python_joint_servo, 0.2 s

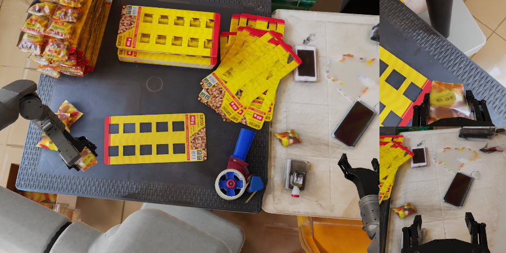R joints -6 17 22 -116 -10 54 48, 466 -327 218, 79 21 -58, 27 -96 2, 72. L joints -28 95 76 -96 -13 -38 -55, 159 374 76, -24 -52 -82, -91 41 0, 60. Camera 127 7 1142, 24 11 -96, 43 -90 0
right.servo_j([-0.106, 0.291, 0.386, -2.025, -0.178, 0.938, 0.845])
right.gripper.move(0.072)
left.servo_j([-0.489, 1.659, 1.321, -1.672, -0.227, -0.668, -0.954])
left.gripper.move(0.060)

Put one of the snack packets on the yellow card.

left.servo_j([-0.504, 1.632, 1.304, -1.706, -0.290, -0.539, -0.951])
left.gripper.move(0.056)
